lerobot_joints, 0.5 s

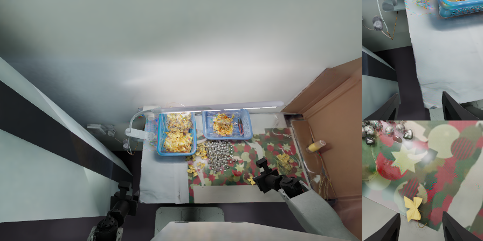R joints 28 -35 12 96 -13 -36 13, 310 -315 72, 36 19 -92, 46 -89 0, 48. L joints -50 10 5 -113 3 23 10, 230 275 152, 63 -11 -77, -16 -99 0, 49. Torso joints -45. Base. Head 0 63. Camera 160 61 979, 45 0 -89, 1 -100 0
{"right_j1.pos": 27.9, "right_j2.pos": -35.0, "right_j3.pos": 12.0, "right_j4.pos": 95.7, "right_j5.pos": -13.1, "right_j6.pos": -35.7, "right_j7.pos": 13.3, "right_grip.pos": 53, "left_j1.pos": -49.8, "left_j2.pos": 10.0, "left_j3.pos": 4.7, "left_j4.pos": -113.2, "left_j5.pos": 2.8, "left_j6.pos": 23.3, "left_j7.pos": 9.6, "left_grip.pos": 54, "t1.pos": -45.0, "forward.pos": 0.0, "left.pos": 0.0, "turn_left.pos": 0.0, "pan.pos": 0.0, "tilt.pos": 63.1}

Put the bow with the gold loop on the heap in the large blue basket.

{"right_j1.pos": 29.5, "right_j2.pos": -36.1, "right_j3.pos": 12.5, "right_j4.pos": 95.9, "right_j5.pos": -12.6, "right_j6.pos": -34.9, "right_j7.pos": 13.7, "right_grip.pos": 53, "left_j1.pos": -49.8, "left_j2.pos": 10.0, "left_j3.pos": 4.7, "left_j4.pos": -113.2, "left_j5.pos": 2.8, "left_j6.pos": 23.3, "left_j7.pos": 9.6, "left_grip.pos": 55, "t1.pos": -45.0, "forward.pos": 0.0, "left.pos": 0.0, "turn_left.pos": 0.0, "pan.pos": 0.0, "tilt.pos": 63.1}
